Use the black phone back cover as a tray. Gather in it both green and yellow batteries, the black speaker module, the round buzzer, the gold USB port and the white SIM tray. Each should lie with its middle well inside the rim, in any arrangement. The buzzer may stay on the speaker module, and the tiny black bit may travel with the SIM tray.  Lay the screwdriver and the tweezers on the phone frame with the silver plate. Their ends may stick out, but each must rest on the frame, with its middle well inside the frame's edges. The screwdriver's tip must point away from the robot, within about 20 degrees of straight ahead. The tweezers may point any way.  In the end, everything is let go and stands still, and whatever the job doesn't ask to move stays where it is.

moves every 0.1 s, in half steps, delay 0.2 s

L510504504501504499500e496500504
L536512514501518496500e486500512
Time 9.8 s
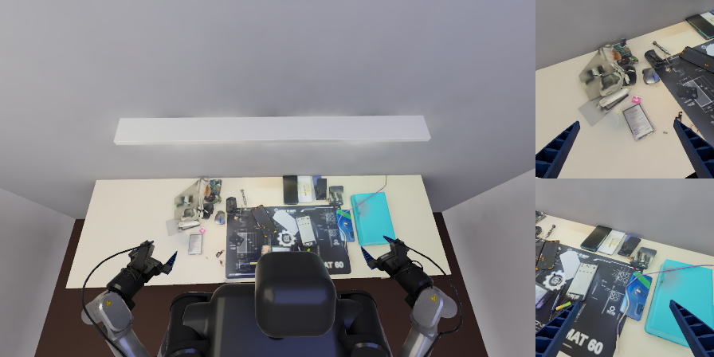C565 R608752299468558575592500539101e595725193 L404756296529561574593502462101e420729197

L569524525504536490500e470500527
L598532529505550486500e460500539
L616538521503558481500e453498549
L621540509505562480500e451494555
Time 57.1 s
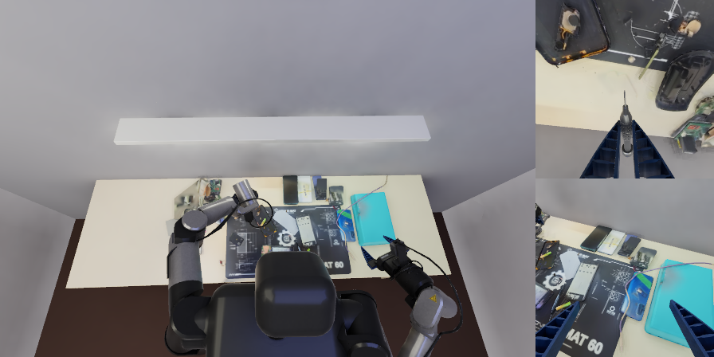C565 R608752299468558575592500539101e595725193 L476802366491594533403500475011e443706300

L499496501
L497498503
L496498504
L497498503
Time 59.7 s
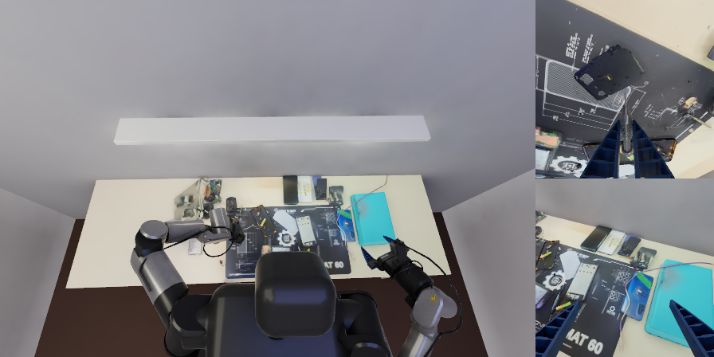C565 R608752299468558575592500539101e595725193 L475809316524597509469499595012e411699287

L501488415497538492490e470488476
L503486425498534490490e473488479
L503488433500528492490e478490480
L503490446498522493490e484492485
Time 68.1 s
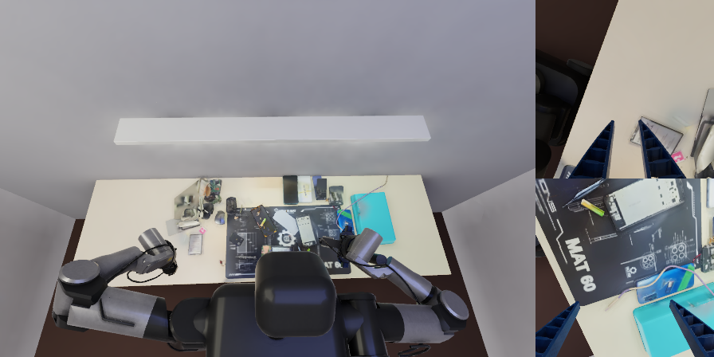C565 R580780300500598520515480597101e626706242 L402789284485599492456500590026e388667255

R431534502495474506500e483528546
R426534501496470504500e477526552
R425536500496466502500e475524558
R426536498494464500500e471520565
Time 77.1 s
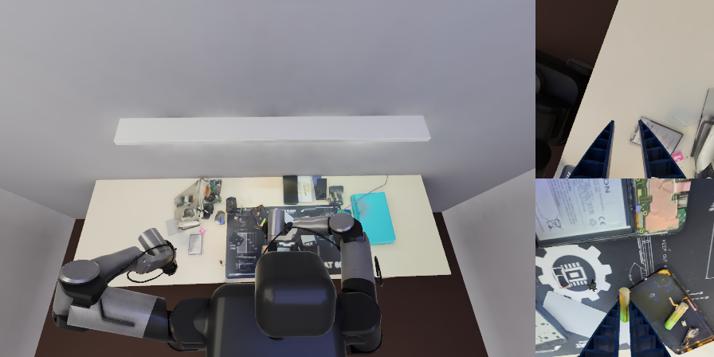C565 R509811327502599517400500508008e565710298 L402789284485599492456500590026e388667255

R462494509501490501492e473498500
R485498502e487500499
R494500497
hold
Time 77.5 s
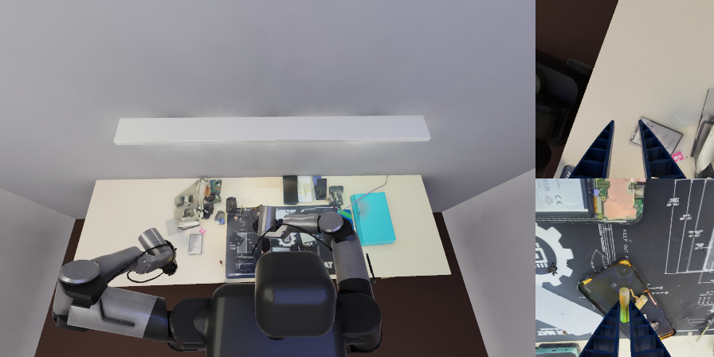C565 R502810328500598517400500502008e559710298 L402789284485599492456500590026e388667255

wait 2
R499510499
R499518499
R501518496
R503518497
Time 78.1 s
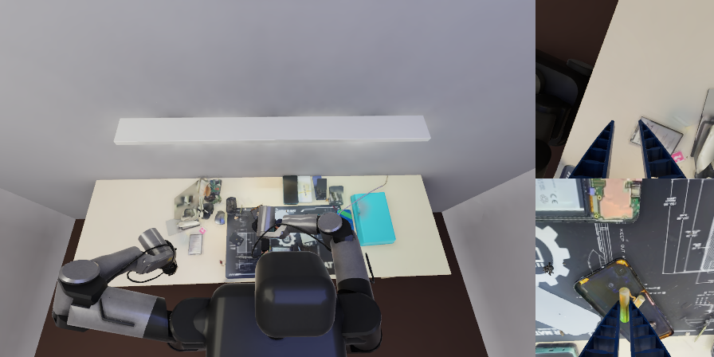C565 R502811329500598518400499502008e558711298 L402789284485599492456500590026e388667255

R501518499
R503520497
R501514496
R501510496
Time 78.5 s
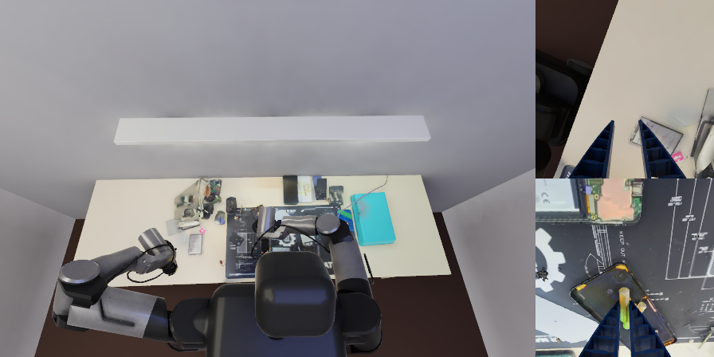C565 R502814328500598518400500502008e557712297 L402789284485599492456500590026e388667255

R500510497
R501508499500498500514
R501506499500498500508
R503504497
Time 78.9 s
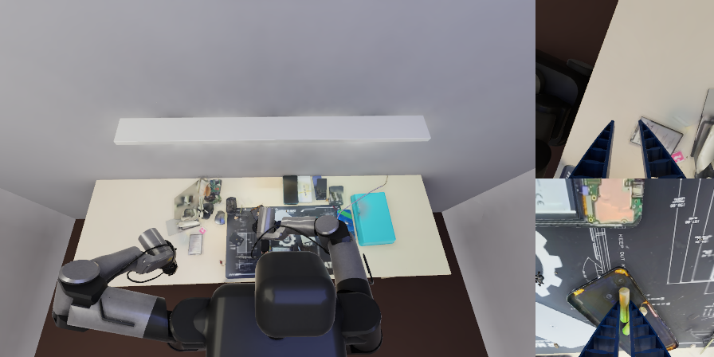C565 R502815328500598518400499502011e556713297 L402789284485599492456500590026e388667255

R503504497
R503504497
R504504498
R503502500
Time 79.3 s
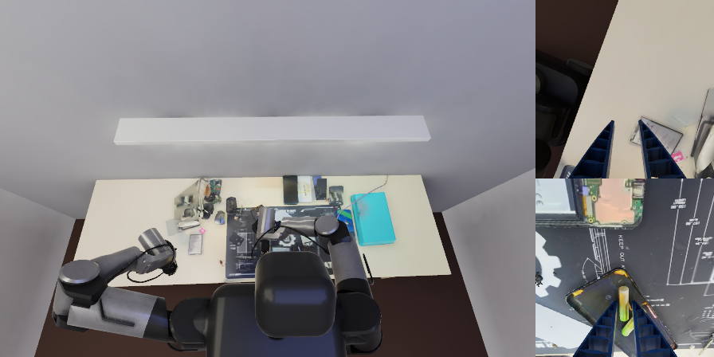C565 R502815328500598518400499501016e557713297 L402789284485599492456500590026e388667255

R501490501
R500478500
R499468501500502500509
R497466503500502500509
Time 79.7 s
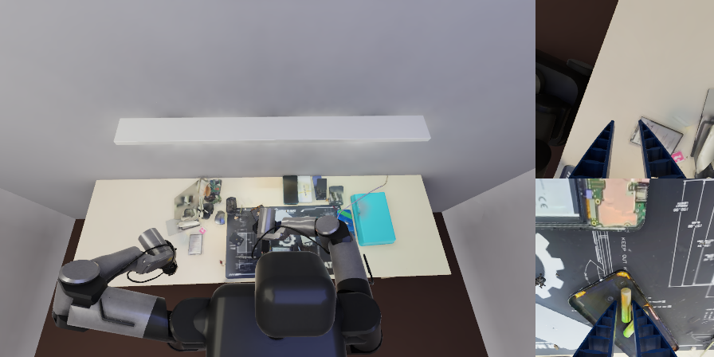C565 R502814328500598517400500501016e557712297 L402789284485599492456500590026e388667255

R499478504500500500505
R499490504
R499496501
R499496501
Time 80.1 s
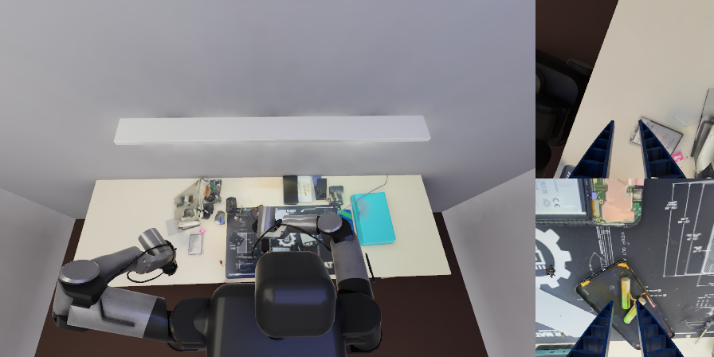C565 R502810328500599517400500502024e558710298 L402789284485599492456500590026e388667255

R497496503
hold
hold
hold
hold
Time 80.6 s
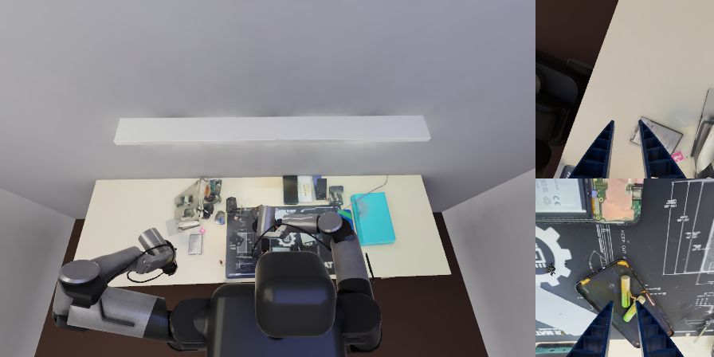C565 R502810328500599517400500501024e563710298 L402789284485599492456500590026e388667255

R518502492497500500500e520502499
R562508475489502501500e563508495
R614512457480504501500e613512485
R638510442476504500500e634510473
R630504439479504500500e624504464
R588500456486504501500e583500470
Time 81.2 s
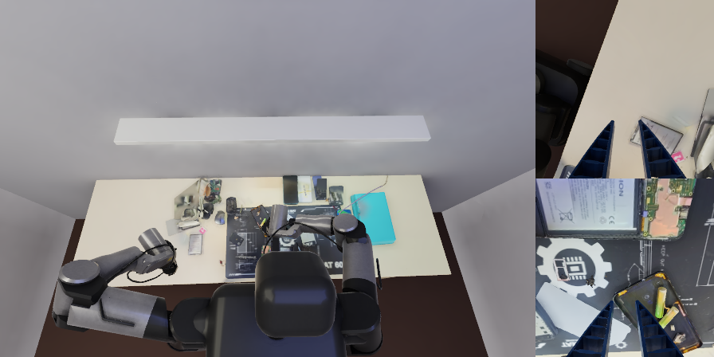C565 R524810319500600504400500502024e576711296 L402789284485599492456500590026e388667255

R537500480494502500500e537500485
R507500493
hold
hold
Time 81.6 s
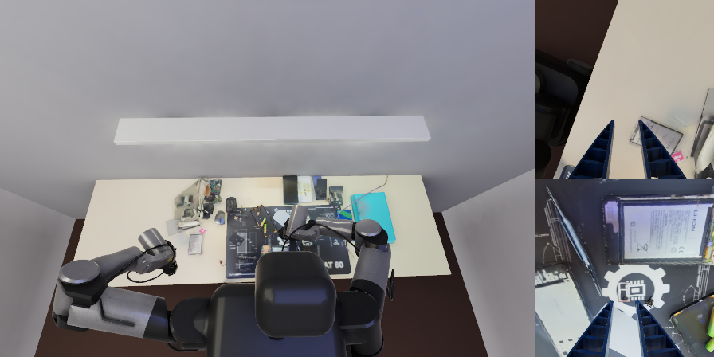C565 R532810316500600500400500503024e587711292 L402789284485599492456500590026e388667255

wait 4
R500506500
R501512501
R500512500
R498512496
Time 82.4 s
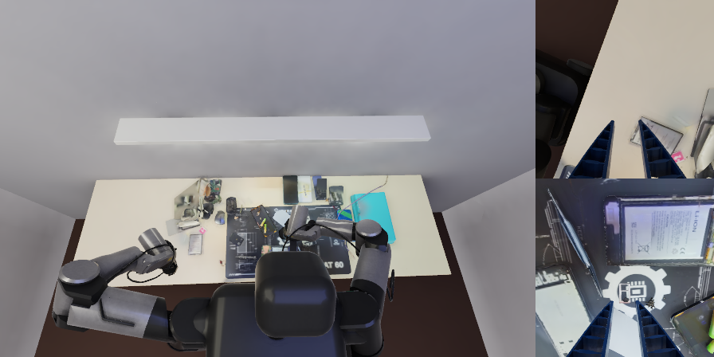C565 R532811316500600500400500504024e587712292 L402789284485599492456500590026e388667255

R497512497
R499512499
R499510499
R498510496
